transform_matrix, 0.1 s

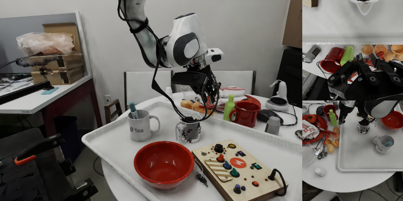R 753 -16 102, 34 -10 -94, 1 99 -10, 25. Camera 155 -369 396, 59 71 -39, 75 -66 -7
matrix: -0.942 0.006 0.337 0.753 -0.029 0.995 -0.099 -0.016 -0.335 -0.103 -0.936 0.102; gripper: 0.025

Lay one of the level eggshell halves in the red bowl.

matrix: -0.940 -0.005 0.340 0.758 -0.049 0.991 -0.121 -0.019 -0.337 -0.131 -0.932 0.098; gripper: 0.024
